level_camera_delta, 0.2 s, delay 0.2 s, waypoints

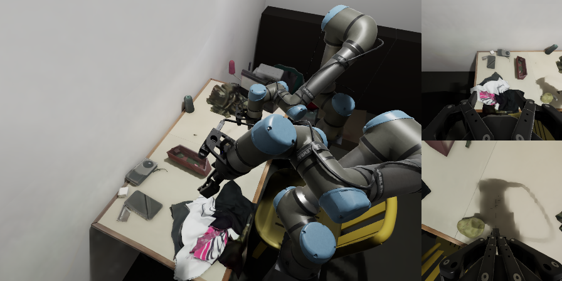R 211 975 852, 0 100 0, -4 0 100, 2. L -11 609 371, -46 86 21, 42 0 91, 87. Camera 1050, 0 76 65, 100 0 0

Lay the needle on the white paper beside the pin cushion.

R545500497500500500498
